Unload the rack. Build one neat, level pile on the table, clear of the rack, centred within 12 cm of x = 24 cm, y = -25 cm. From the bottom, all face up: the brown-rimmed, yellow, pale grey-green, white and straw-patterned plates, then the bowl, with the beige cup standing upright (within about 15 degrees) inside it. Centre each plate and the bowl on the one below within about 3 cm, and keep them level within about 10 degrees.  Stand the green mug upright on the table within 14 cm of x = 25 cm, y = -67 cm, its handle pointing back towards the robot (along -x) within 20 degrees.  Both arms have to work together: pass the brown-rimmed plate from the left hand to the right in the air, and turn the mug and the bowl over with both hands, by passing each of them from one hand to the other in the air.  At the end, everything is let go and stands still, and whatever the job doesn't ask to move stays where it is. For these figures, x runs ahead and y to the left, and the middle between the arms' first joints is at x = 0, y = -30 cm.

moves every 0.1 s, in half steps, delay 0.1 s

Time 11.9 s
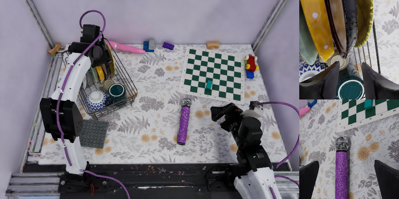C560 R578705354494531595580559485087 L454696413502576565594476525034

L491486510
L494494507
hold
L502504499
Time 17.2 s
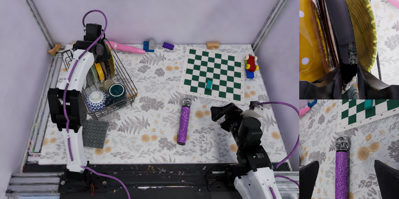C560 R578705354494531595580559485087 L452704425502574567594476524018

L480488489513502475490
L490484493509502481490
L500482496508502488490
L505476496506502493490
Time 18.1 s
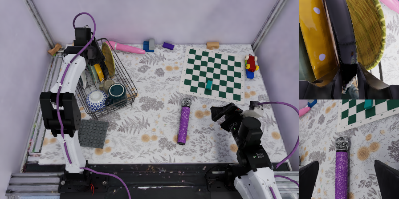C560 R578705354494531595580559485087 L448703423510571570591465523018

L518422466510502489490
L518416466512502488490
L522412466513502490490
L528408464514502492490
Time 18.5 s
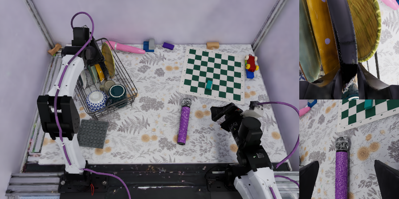C560 R578705354494531595580559485087 L449699419512571569590462523018

L531404460512502493490
L528402459512502493490
L532394458511500495490
L533384455511500495490
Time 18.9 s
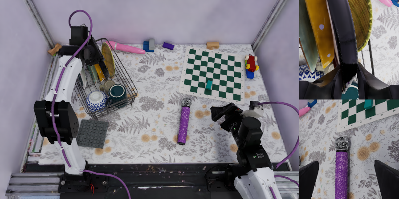C560 R578705354494531595580559485087 L450693415513571570589461523018

L533370455512500497490
L530360458515500495490
L523374477520500496490
L515390494525498498490
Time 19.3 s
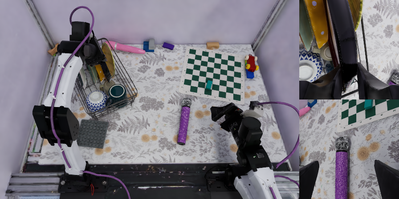C560 R578705354494531595580559485087 L455686407514575565589461525018

L508406508528498499490
L506414513530498498490
L505414517530498498490
L504412520532498499490
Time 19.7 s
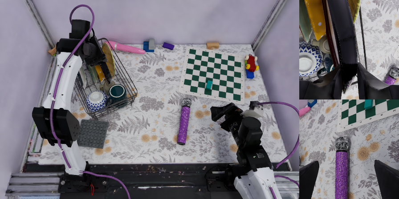C560 R578705354494531595580559485087 L455684405515576563589462526017

L504416520532498499490
L504428518528500499490
L504450518522500499490
L504474524514500498490
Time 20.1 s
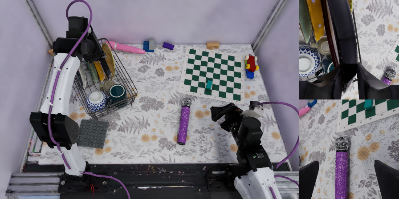C560 R578705354494531595580559485087 L455675405514571570589460523017

L506498524508502499490
L505512517
L506516513
L506518508
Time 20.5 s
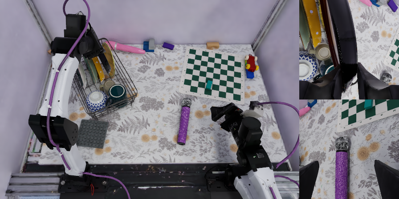C560 R578705354494531595580559485087 L455671407514566574588458521017

L505520507
L503522503493500499490
L503524503493500499490
L501522502494500501490
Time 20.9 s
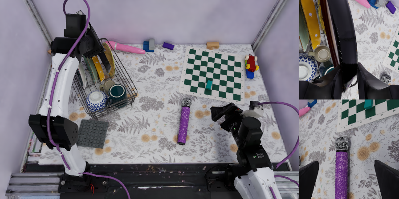C560 R578705354494531595580559485087 L455670407514565575588458521017

L502516499
L501510497
hold
hold
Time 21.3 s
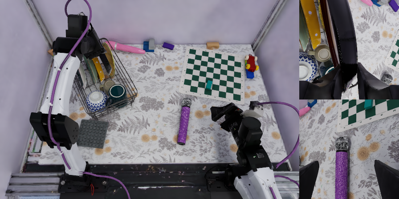C560 R578705354494531595580559485087 L456673408514567573588458521017

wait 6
L499496498
hold
R492498501496494502500 L512482484504506505490
R484496503493490505500 L523466468507514512490
R474494505490482507492 L538452448513522520490
R466486508487478510492 L546438430517528528490
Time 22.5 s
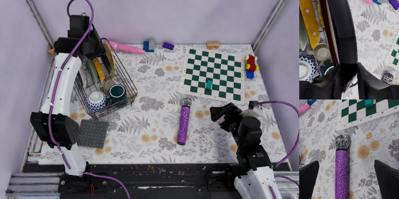C560 R577707354492534594580559485086 L458673407515567573590460519017

R468474507491478510494 L536434427518524525490
R462466508492476512500 L529436422518524531490
R457468506493472514500 L523448422518524536490
R465472505494476511500 L508472440513516534490
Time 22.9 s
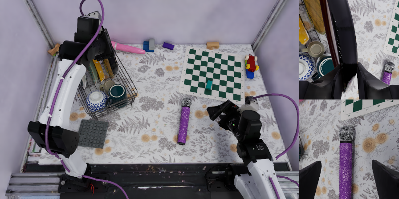C560 R573707356482541590578561488080 L468664398520561576594467501017

R461474506492474512492 L511486436510520537490
R459472505492472512492 L513492435511522541490
R451468508490468513490 L515498430515524548490
R449468509489466516495 L519498424520526550490
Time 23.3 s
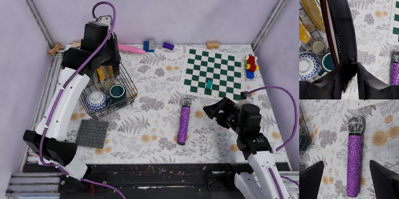C560 R568706356469545584575565492072 L474663389522560577597481487017

R449468507489466516493 L514500428523526551490
R448470505488466516495 L506502438527522551490
R447468504488464516493 L500506454530520553490
R447468504488464516495 L497510464531518552490
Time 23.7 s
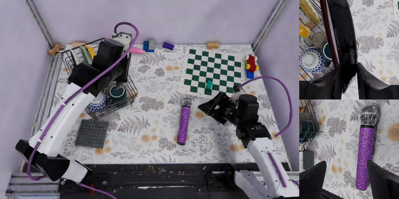C560 R562706358455551573571570496064 L481667375524561576595502468017

R446466502489462516492 L493518468532516554490
R446468502489462516495 L489524470534516553490
R445470500488462516493 L482528473535514555490
R443470499488460516500 L478528475535512555490
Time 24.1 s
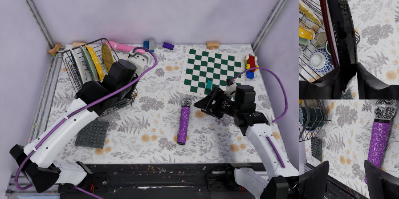C560 R556705361442553562566575499056 L485674366524559577585525454017

R442470497487460519495 L474526481535510555490
R441470495487460519500 L473526483537510554490
R443472495487460519500 L473526483536508556490
R442472493487460519500 L471524484537506558490
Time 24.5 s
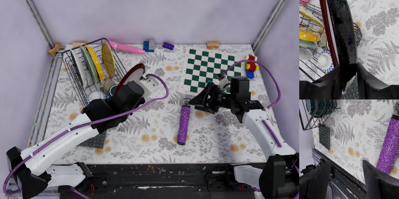C560 R549703362429553547560580501051 L487684358524556579570546446017

R442470493487460519500 L476520484537504558490
R443470490485460520500 L478518484537504560490
R443472490485460520500 L482518484538502562490
R444474487483460521500 L486516482538500562490
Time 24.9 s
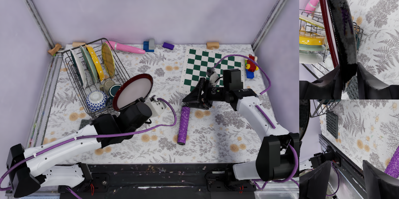C560 R542702364420551531554584503051 L489692352523553582551565443017

R445476485483460521500 L490518482539498564490
R447474484483460521500 L494522485540496566490
R461474482488468516500 L482514495536490556490
R466474482489472516500 L478510499534488553490
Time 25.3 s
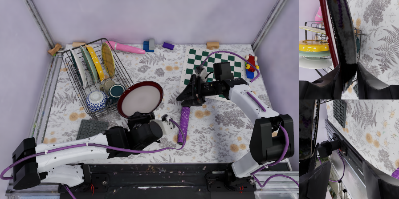C560 R535702365413547514548588504051 L495698345523549584531578446017

R470476481489476516500 L473500503534486548490
R469476483489476516500 L473496503535484550490
R469478483489478514500 L472500501533486549490
R478478484492482512500 L465496505531484545490
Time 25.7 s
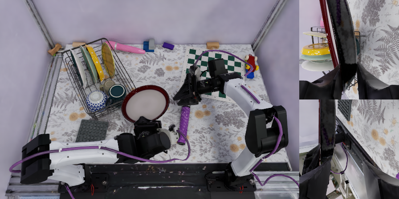C560 R532702365410544504544590504051 L499702343521546586520584450017

R479476483494484511500 L460488509531484541490
R482474484494486511500 L457482510532482538490
R481476487494486511500 L458484510531484541490
R481478487491486510500 L460486509532484543490
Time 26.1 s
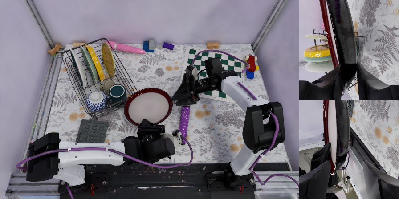C560 R530702365409542500542591504051 L502705341520546587515586451017

R481478487491486510500 L462486508532486543490
R483478486493486510500 L461482511531484541490
R485478485496488511500 L455476513532484538490
R486478484496490511500 L453472516531482535490
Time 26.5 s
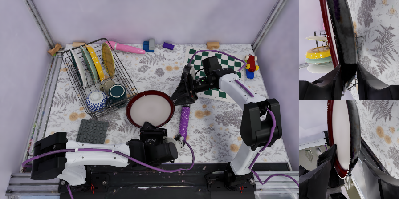C560 R529702365409541496541591504051 L503708340520546587510587452017

R489478485495492509500 L451466517532482532490
R490478487495492509500 L449466518532482532490
R490478487495492509500 L449466518530482533490
R491480489497494508500 L451466517530482533490
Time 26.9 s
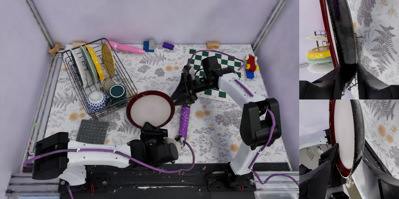C560 R528701365408540494540592504051 L503708340519545587509587452017

R494488492498496505500 L450468515529482531490
R498494495 L454468514526484530490
L457466512524486524490
L464466512521488517490
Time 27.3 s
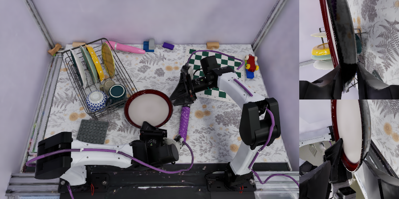C560 R527699363407537491537593503051 L501708341514543589504590456017

L472468510518490512490
L479472507516490506490
L485476506512492503490
L489480505511494500490
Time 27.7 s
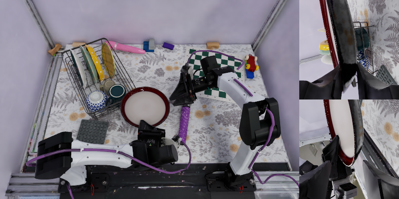C560 R527699363407537491537593503051 L498706341509539592498592461017

L495488502505496498490
L498494501
hold
hold
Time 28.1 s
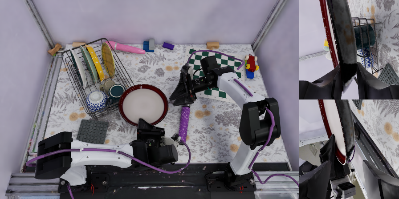C560 R527699363407537491537593503051 L497704342506536593498593465017

hold
hold
hold
R489508500
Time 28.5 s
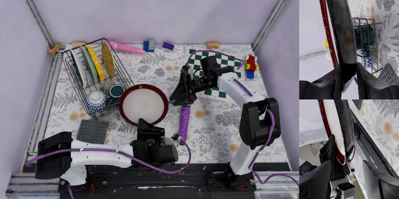C560 R527699363407537491537593503051 L497704342506536593499593464017

R480514500502500504500
R466522497
R463528495
R472522495
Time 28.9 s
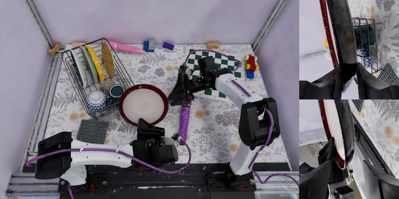C560 R524700363407536491535593506051 L497704342506536593499593464017

R476516500
R482516504
R483518501497504499500
R482520499497504497500
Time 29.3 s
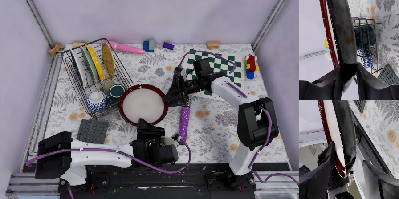C560 R520701363406534490533594506051 L497704342506536593499593464017

R484522498497504497500
R485524500496506495500
R485526500496506495500
R490524502496506495500
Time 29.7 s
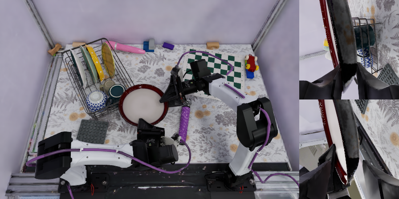C560 R517702362406533490532594506051 L497704342506536593499593464017

R495522502496506495500
R499520503496506495500
R503522501496506495500
R503522501495504493500
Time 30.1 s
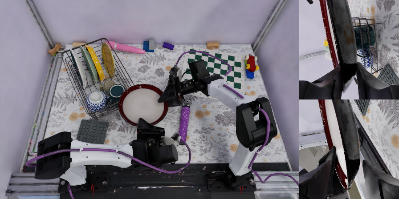C560 R515702362406533490532595506051 L497704342506535593499593464017

R502522499495504493500
R503518501496504495500
R502516499496502495500
R502510499
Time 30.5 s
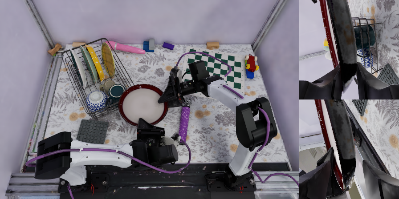C560 R516704362406534491534594505051 L497704342506535593499593464017

R501504502
hold
R500502500498500501460
R500500500498500501460
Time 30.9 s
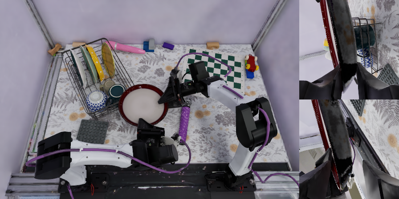C560 R516705362407535491535594504046 L497704342506535593499593464017

R500500500498500501460
R500500500498500501483
R500498500498500501484
R500498500498500501484
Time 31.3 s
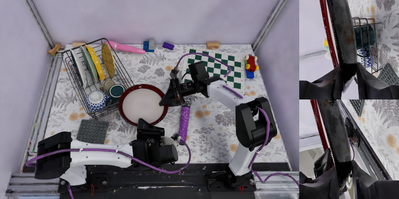C560 R516705362407535491535594505017 L497704342506536593499593464018

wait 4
L502502499500500500539
L500502500500500500539
L502504499500500500535
R498478496504496509490 L501520497495504504500
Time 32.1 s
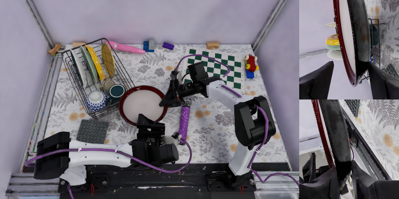C560 R516708363408538492539592500017 L497701342506533594502594467054

R498474496511494510490 L501522497495504504500
R498474496511494510490 L501522497495504504500
R498474496511494510490 L499522498495502504500
R498474496510496509490 L498518486495502504500
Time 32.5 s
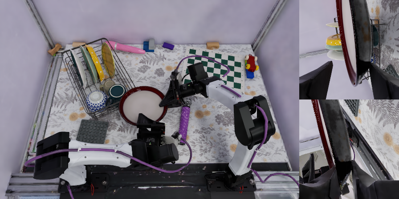C560 R516708363408539492539592499017 L497701342506533594502594467056

R498476496508496509490 L497512473494502507500
R498476496508496508490 L493504455494502507500
R498476495505496507490 L487496447495500509500
R498476495503496507490 L484486444497496508500
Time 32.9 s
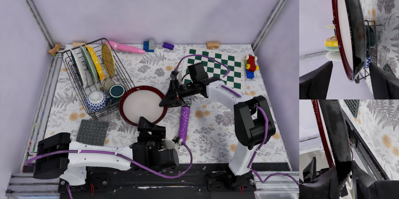C560 R516708363408538493538592502017 L499701338510534594502594466056

R498480495501498506490 L478484444499494507500
R499490492498496505490 L471484449497490503500
R498500490496494502490 L467484455497486497500
R497512484496490500490 L465482470493482484495
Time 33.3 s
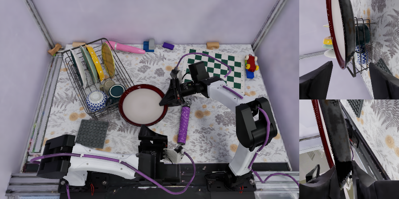C560 R516705363407536492535593505017 L500699329511536593504593464056

R497522479496488495490 L466482478490478472495
R496528476495486493490 L463482486487476464494
R495532474495486493490 L466480487482476460500
R493536475492484492490 L464476492479476457495
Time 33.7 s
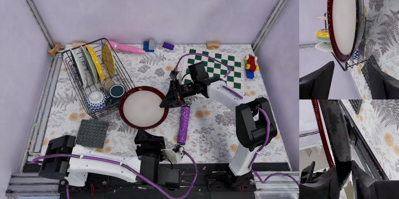C560 R516706360407536489535593509017 L498697325510537593522590462050

R492540477492484492490 L462472497478476455500
R492544477490484491490 L457470506479476457495
R492546477488484492490 L455470513477474458500
R494548476487484490490 L449468527478472460495
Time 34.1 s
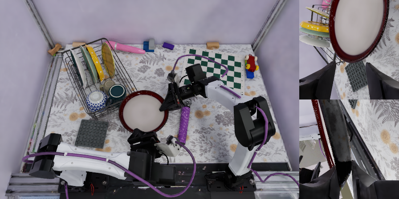C560 R516709358409538485536592514017 L496692325512541591547578459045

R494548476487484490490 L447466534476474460500
R492546477487484490490 L445466544477474458495
R492548477487484490490 L447464549476476456500
R493548479484484489490 L451466557478480460495
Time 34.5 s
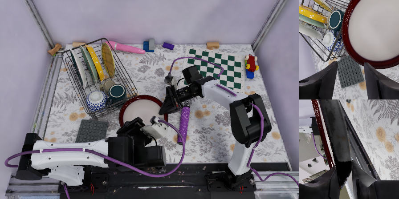C560 R515713356411540479536591518017 L487685331509545589570561462040

R494548481484486489490 L456470559478484464500
R496542482484488489490 L471478548482492473500
R498542481484488489490 L478482549480494474500
R496542482484488488490 L480482555482498473500
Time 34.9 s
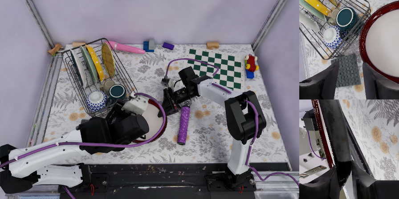C560 R514717355412541474536591522017 L478679341506549587585543470036

R497540484482490488490 L483484551482498475500
R496544482481488487490 L482480554486500473494
R498546481480488485490 L486478557485502472494
R498544481481490487490 L493482549487504475495
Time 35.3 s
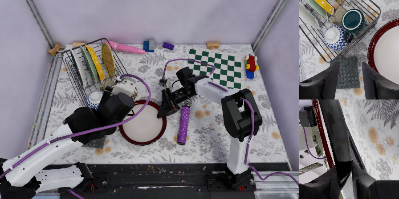C560 R513719355414542471535590525017 L471677350505553585591532475032

R498546481480490485490 L486484558488502473500
R500548480480490485490 L492490560487504471500
R501546482479490483490 L493494560488504473500
R501548482479490483490 L489492568489500470500
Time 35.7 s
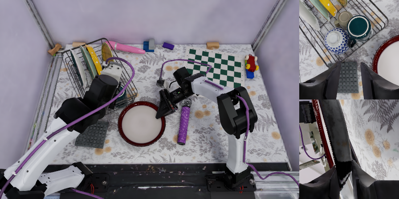C560 R512722356415542468534590528017 L464675360504556583596521481030

R504548479479490481490 L491492569491504469500
R504548479479490481490 L484492579489500465500
R506550478479490481490 L478498584489498465500
R507550477478490479490 L484502583491500465500
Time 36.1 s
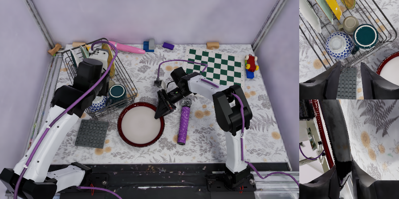C560 R511724357417543465533589530017 L457675371504560580599509488030

R508550474478490479490 L486504583493500464500
R510544474478492479490 L498500560495502469500
R509544472478492479490 L496500561496500467500
R512544473477494477490 L493504564495498465500
